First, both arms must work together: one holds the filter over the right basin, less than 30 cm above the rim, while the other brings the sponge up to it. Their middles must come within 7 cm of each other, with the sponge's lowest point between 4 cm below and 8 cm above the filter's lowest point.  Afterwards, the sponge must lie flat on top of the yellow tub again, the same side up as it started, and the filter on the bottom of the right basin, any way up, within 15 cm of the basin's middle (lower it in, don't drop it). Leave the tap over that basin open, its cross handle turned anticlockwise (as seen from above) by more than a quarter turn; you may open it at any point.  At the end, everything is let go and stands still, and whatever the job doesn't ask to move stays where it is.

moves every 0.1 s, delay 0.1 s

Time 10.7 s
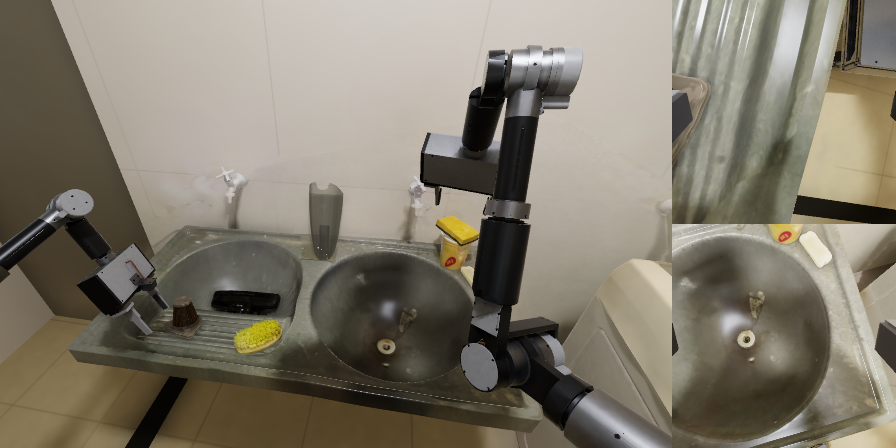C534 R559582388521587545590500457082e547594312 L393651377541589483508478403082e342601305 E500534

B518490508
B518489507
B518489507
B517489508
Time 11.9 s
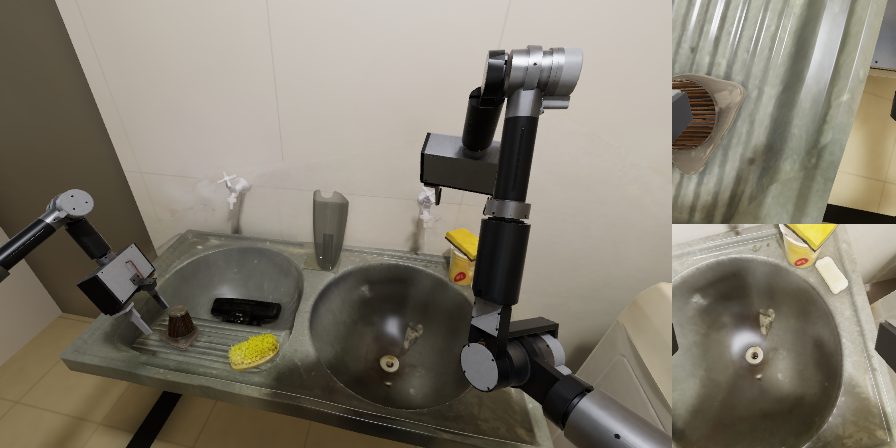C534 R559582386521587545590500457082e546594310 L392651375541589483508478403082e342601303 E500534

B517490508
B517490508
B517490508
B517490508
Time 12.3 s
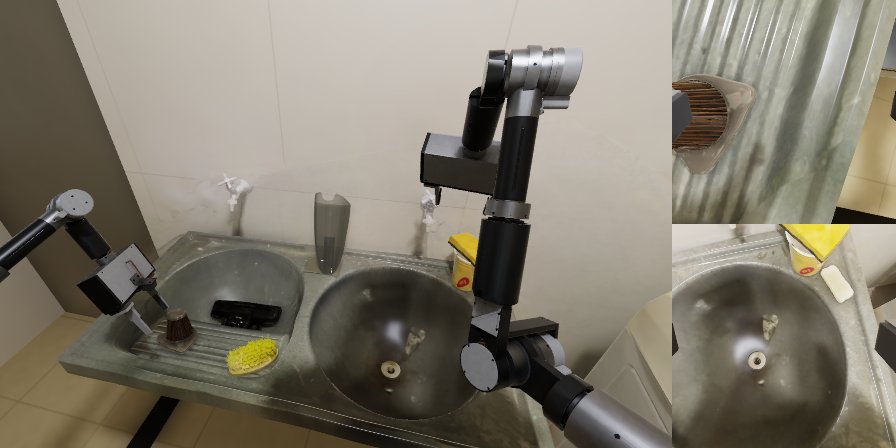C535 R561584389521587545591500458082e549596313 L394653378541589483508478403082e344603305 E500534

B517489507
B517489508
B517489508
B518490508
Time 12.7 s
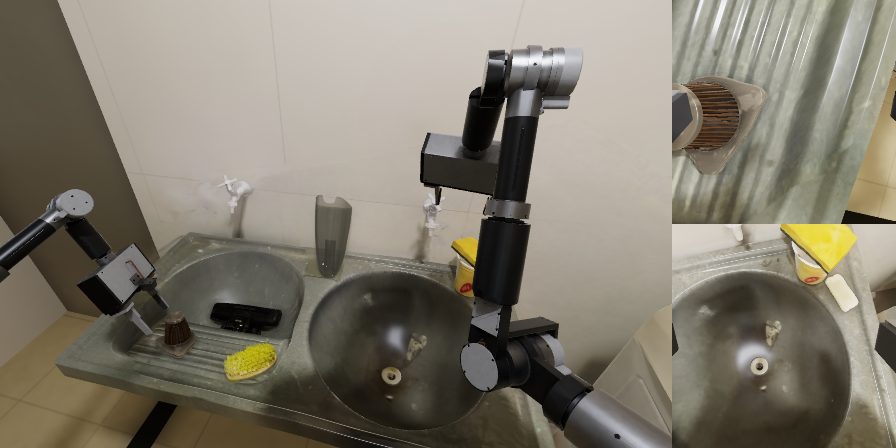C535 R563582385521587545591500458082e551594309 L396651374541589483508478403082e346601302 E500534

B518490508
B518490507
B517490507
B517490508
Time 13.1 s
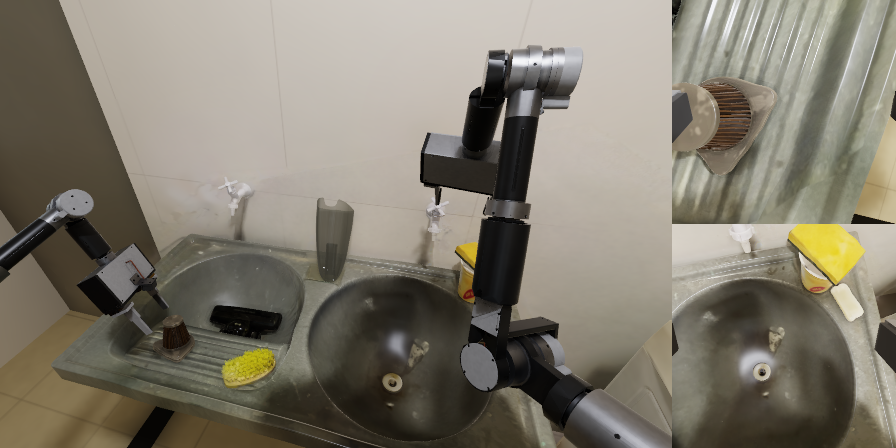C534 R559580387521587545590500457082e547593311 L393649377541589483507478403082e342600305 E500534

B517490508
B517490508
B517490508
B517489507
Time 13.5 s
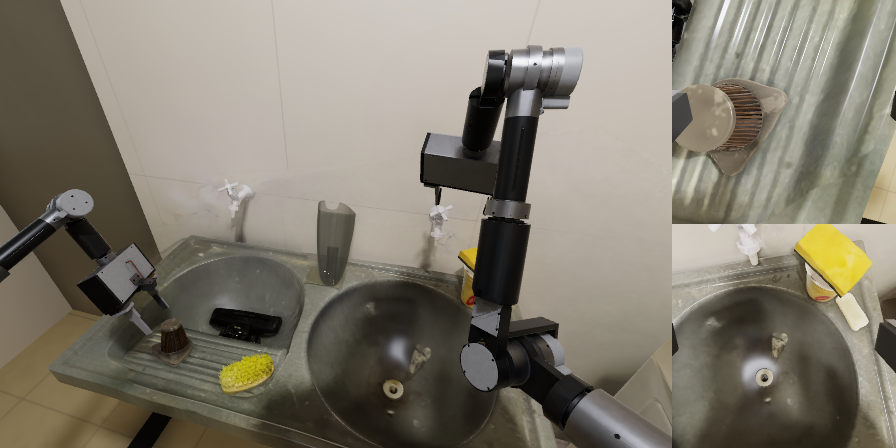C533 R566583390521587545591500458082e554596314 L400653378541589483508478403082e350603306 E500534

B517489507
B517489508
B517490508
B517490508
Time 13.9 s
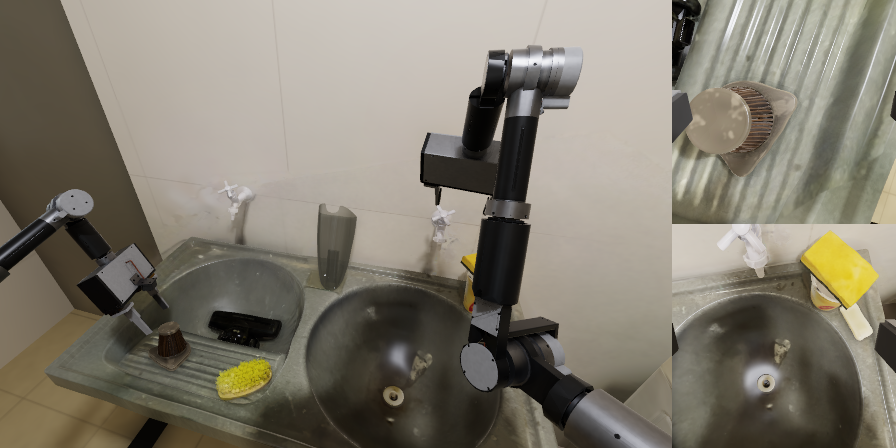C534 R563581392521587545591500458082e551594316 L396650379542589484509478403082e347601307 E500534

B517490508
B517490508
B517490507
B517490507
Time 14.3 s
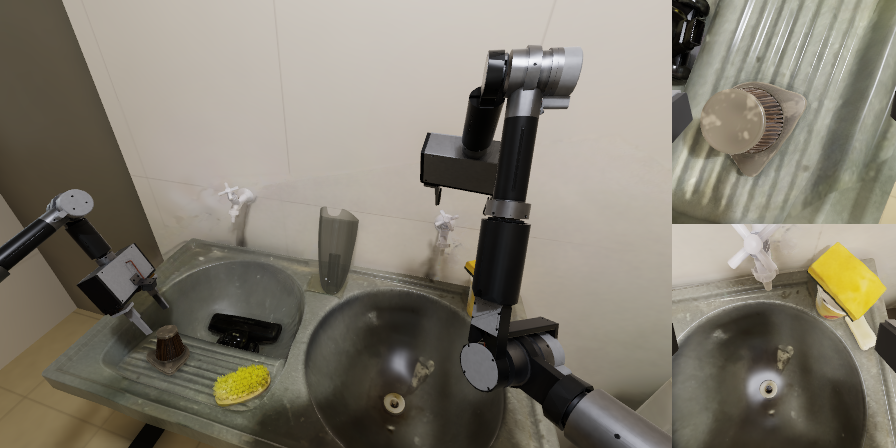C534 R559586388521587545591500458082e547598312 L393655377541589483508478403082e343605304 E500534

B517490508
B517489508
B517489508
B517489508
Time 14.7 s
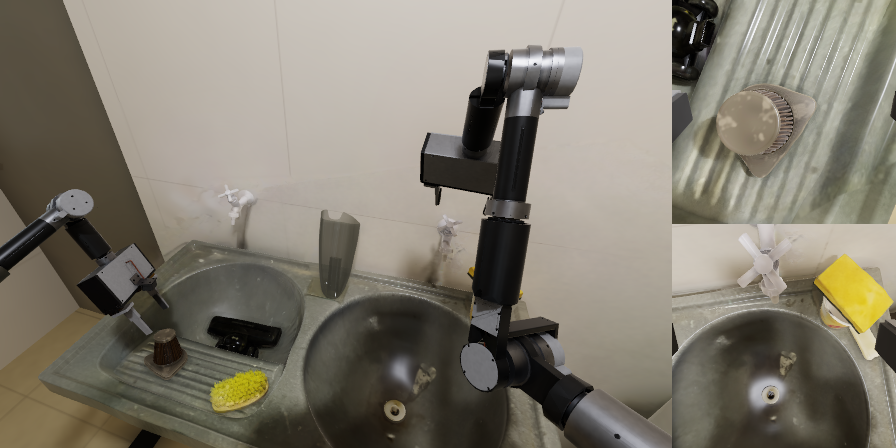C534 R562585387521587545591500459082e551598311 L395654374542589484509478403082e346605301 E500534

B517490507
B517490507
B517490508
B513492506
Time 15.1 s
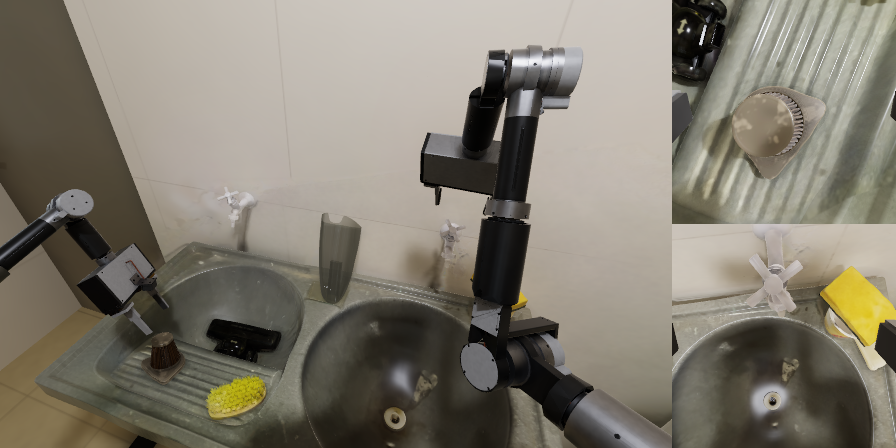C534 R559582388521587545591500459082e548595311 L393652374542589484509478403082e344602301 E500534

B509495504
B505497502
hold
hold
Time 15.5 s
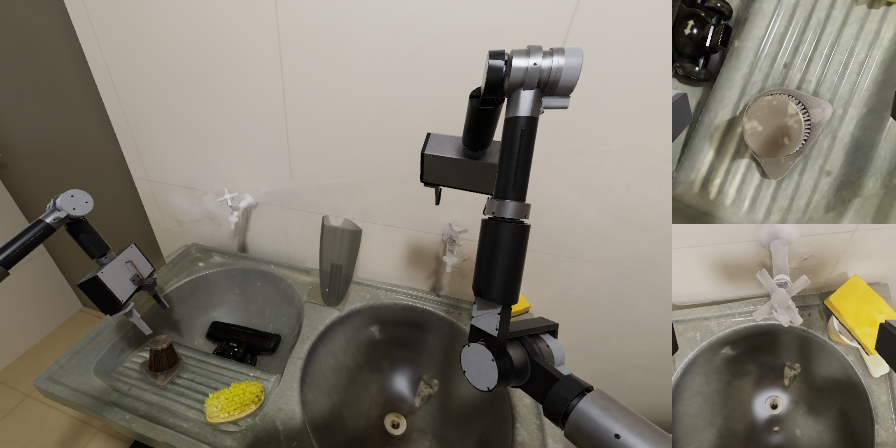C534 R561582385520587545591500459082e551596309 L394652370542590484510478403082e346602297 E500534

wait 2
R502509505501503501500e508508501
R507531515503507503500e526526503
R512551518502510505500e541540503
R512548511500508503500e536534500
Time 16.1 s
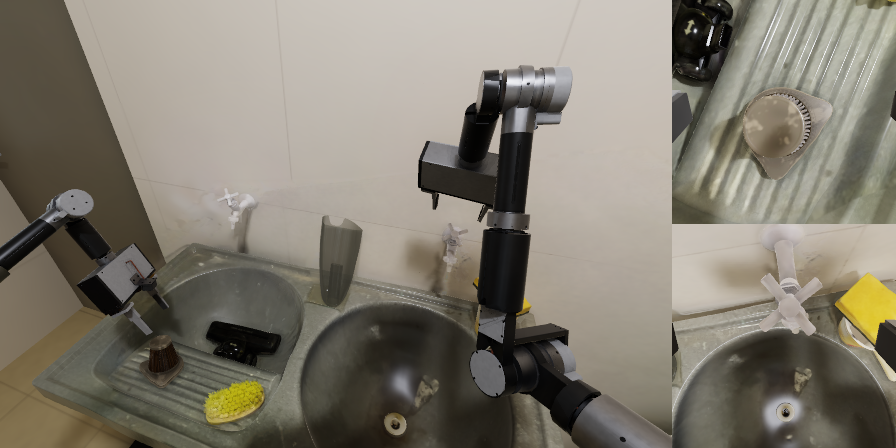C534 R562593389519587546587507452082e557602309 L394652370542590484510478403082e346602297 E500534

R508523504500504500500e517516499
R502505501
hold
hold
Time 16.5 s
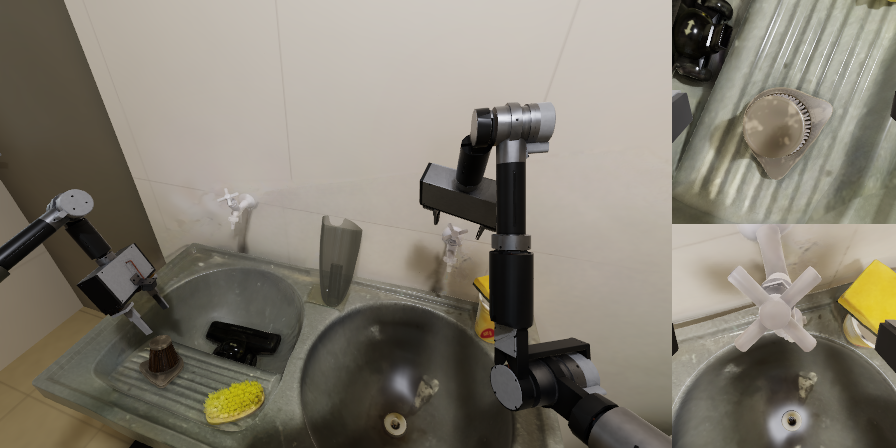C534 R564600390521587545586506449082e564608309 L394652370542590484510478403082e346602297 E500534

hold
R502505503500500501492
R503509507500499501492
R502507504
R502508504500500500486e514504503
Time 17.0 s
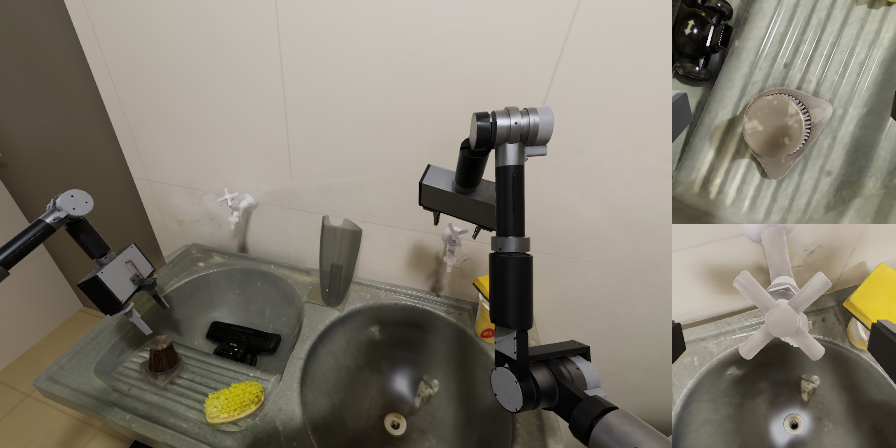C534 R564602392520587546586507450076e565609309 L394652370542590484510478403082e346602297 E500534

R503511506500500500486e516505504
R505507505499500499494
R503507504499500500483
R502511505500500500484
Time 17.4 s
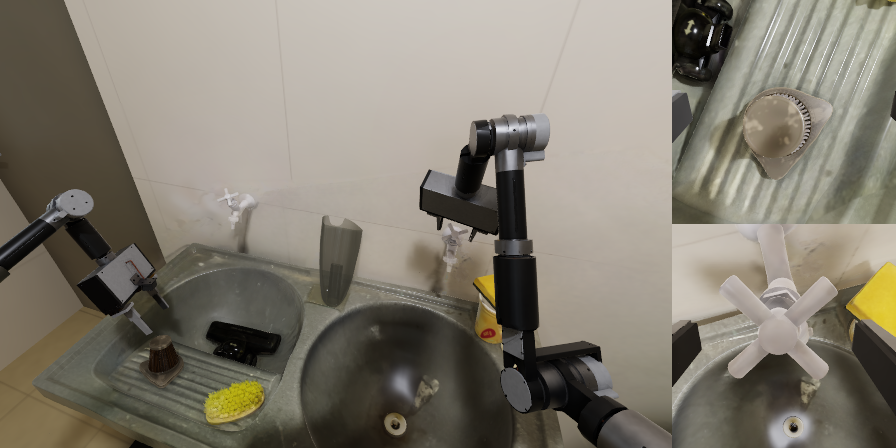C534 R565605394519587545586507450058e568611310 L394652370542590484510478403082e346602297 E500534

R502508503500500500494
R501502501500500500478e508501502
R500500500500500500479e508500503
R501499500500500500492
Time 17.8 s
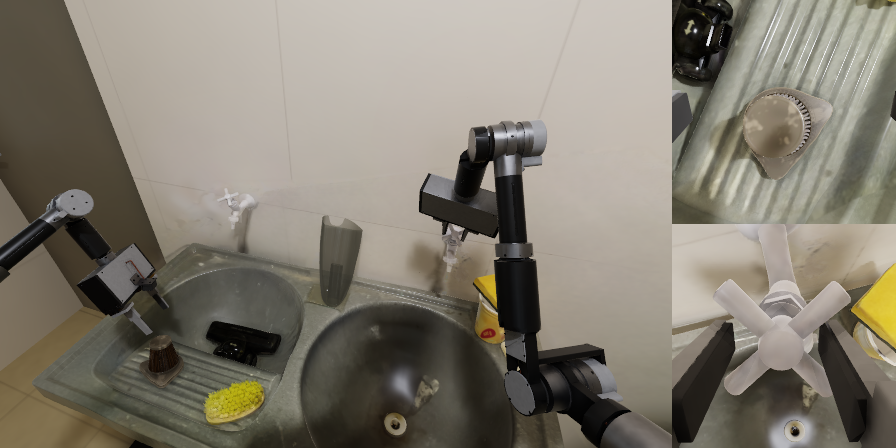C534 R565607395519587545586507450032e570612310 L394652370542590484510478403082e346602297 E500534

hold
hold
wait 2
R500500500497486492500
R500500500493473485500
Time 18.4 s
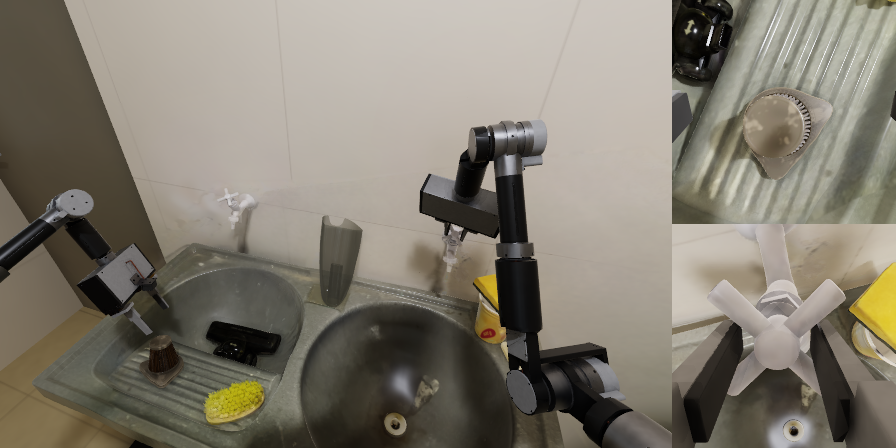C534 R565608395519587545588505453028e572612310 L394652370542590484510478403082e346602297 E500534

R501500501491463480500
R501499501490456477500
R502499500490455477500
R502499500490456477500
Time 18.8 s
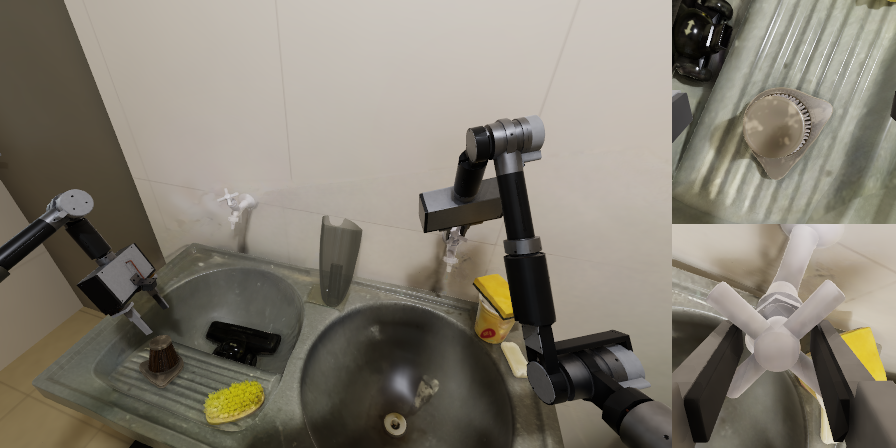C534 R565608395519587545593469520028e581610314 L394652370542590484510478403082e346602297 E500534

R502499501490456476500
R502499501489455476500e514494505
R502499501489455476500e511495504
R500499500490455477500
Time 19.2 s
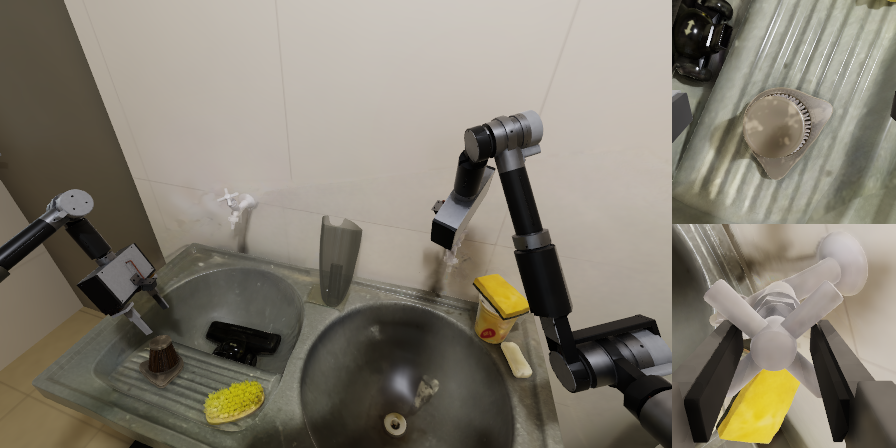C534 R565608395520587544542451577027e590608317 L394652370542590484510478403082e346602297 E500534

R501499500491461479500
R502499500492466481500
R502499501496482490523e501499500
R502499501499497498523e493503498
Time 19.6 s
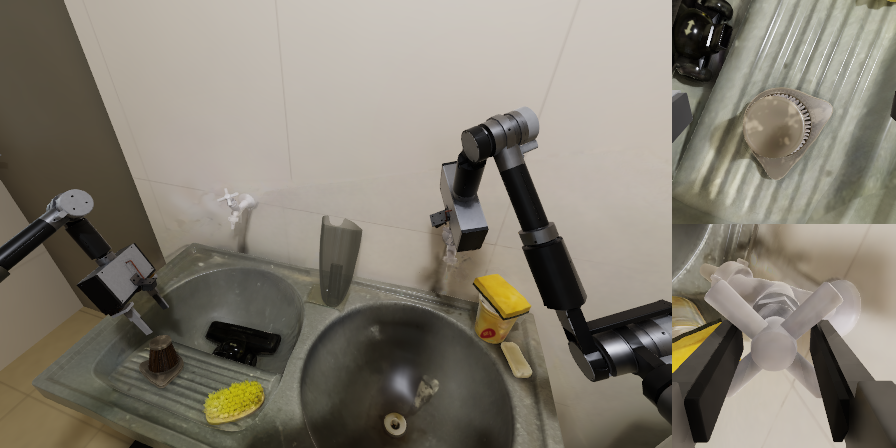C534 R566607395522587545489456589044e595606319 L394652370542590484510478403082e346602297 E500534

R498501499499500501506
hold
hold
hold
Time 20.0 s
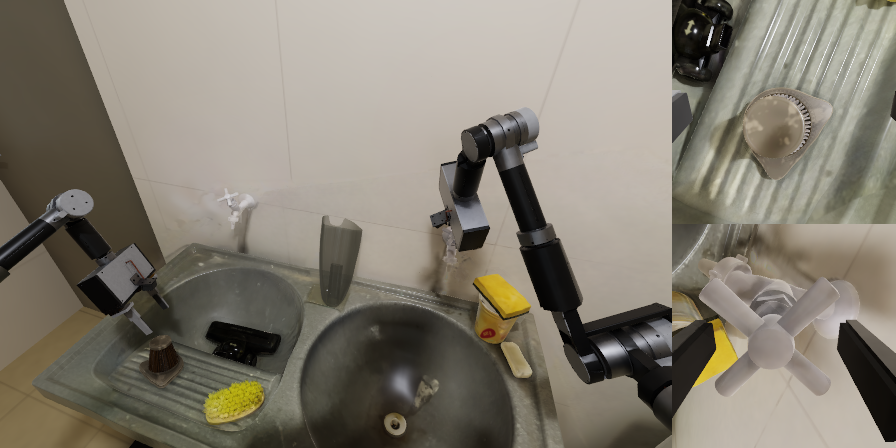C534 R566608395521587545489456589050e594606318 L394652370542590484510478403082e346602297 E500534

R498492496500500500515
R497485492500500500515
R502480488501499500517
R509478485501500500513e493498500
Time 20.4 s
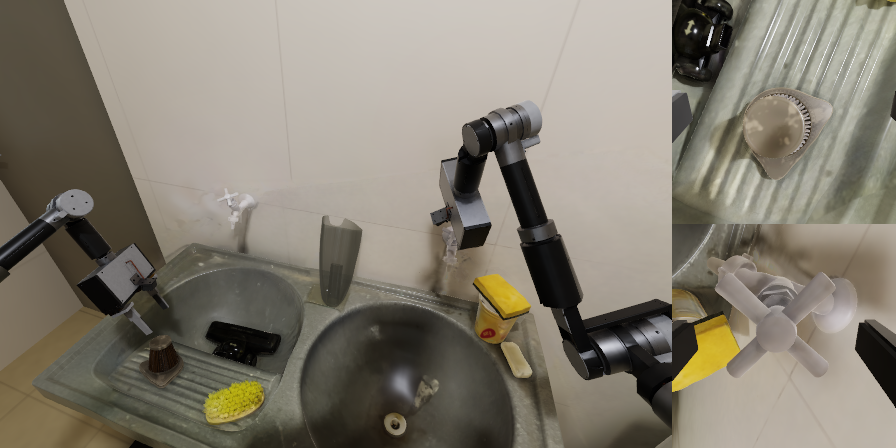C534 R565604393521587545489457589070e593605319 L394652370542590484510478403082e346602297 E500534

R508485490500500500507e489501498
R503494495
R503498498
R503498498
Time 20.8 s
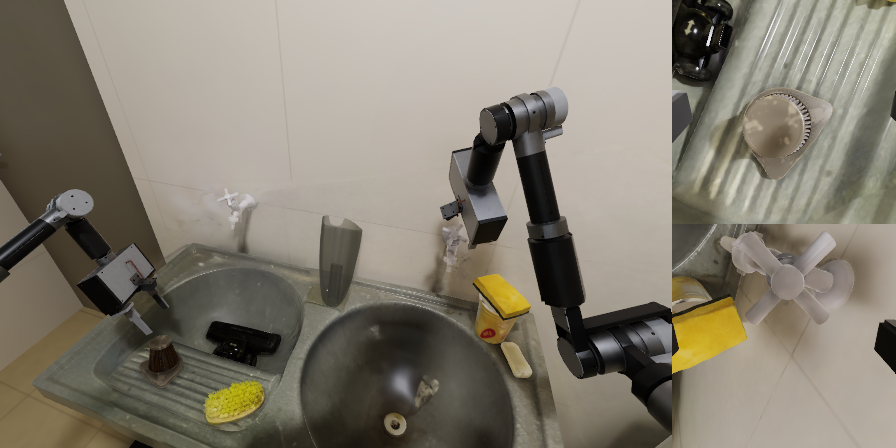C534 R568599389521587545489456589082e590605319 L394652370542590484510478403082e346602297 E500534

R503497498e489504497
R503497498e487505496
R500499497
R503498498
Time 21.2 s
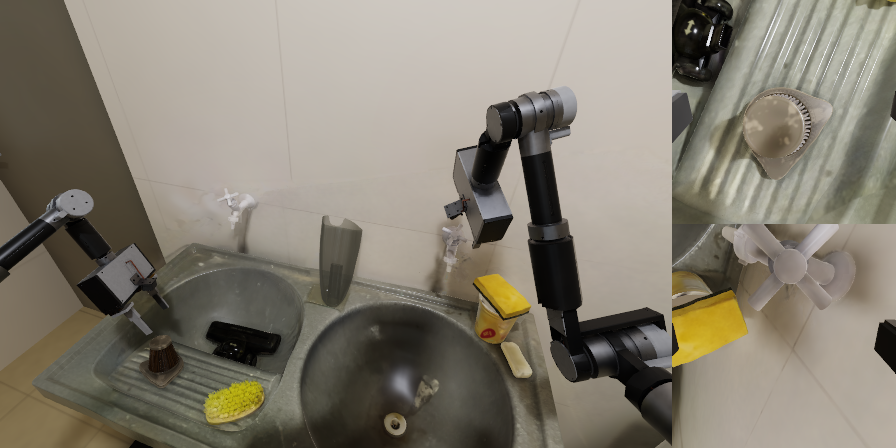C534 R569598388521587545489456589082e588605318 L394652370542590484510478403082e346602297 E500534

R503498498
R503498498e491503497
R503497498e488503496
R500498497
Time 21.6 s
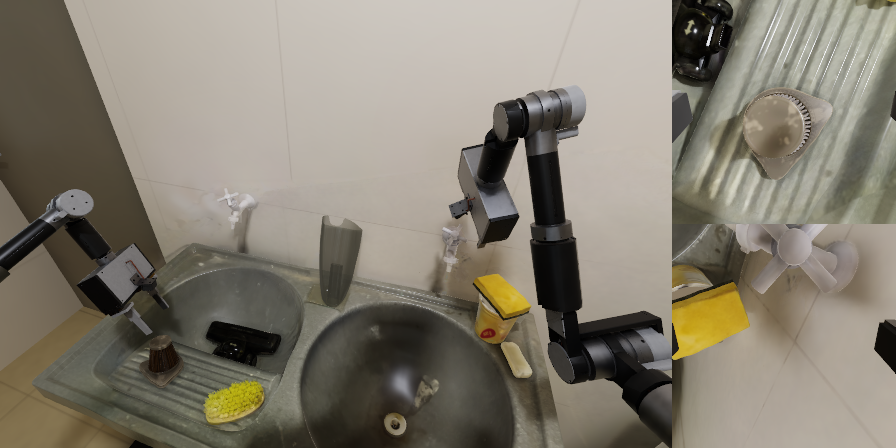C534 R571597388521587545489456589082e587606318 L394652370542590484510478403082e346602297 E500534

R502498497
R502499499
hold
Re493501498
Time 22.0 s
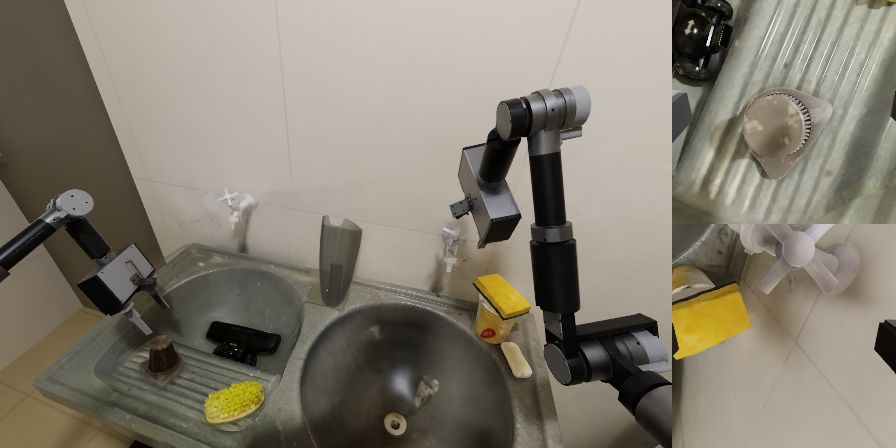C534 R571596387521587545489456589082e586606317 L394652370542590484510478403082e346602297 E500534

Re493502498
hold
hold
hold
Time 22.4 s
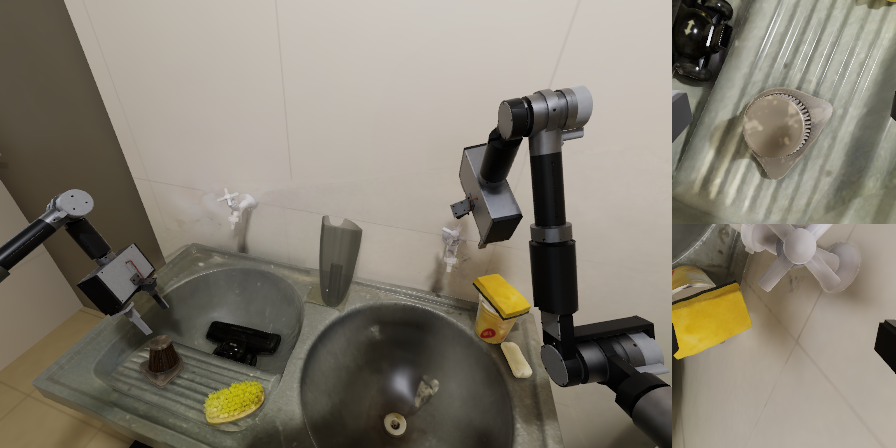C534 R572596387520587545489457589082e585606317 L394652370542590484510478403082e346602297 E500534

hold
hold
hold
R501501500501502502500e499502499
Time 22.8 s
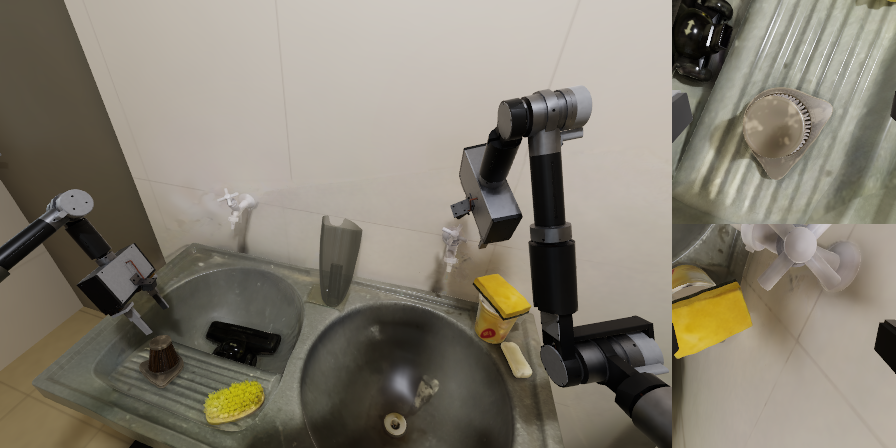C534 R572596387521587545489457589082e584607316 L394652370542590484510478403082e346602297 E500534

R503505501501507507500e498506496
R507512502502513514500e496510493
R512519503502519520500e495515489
R517525503501525524500e493518487
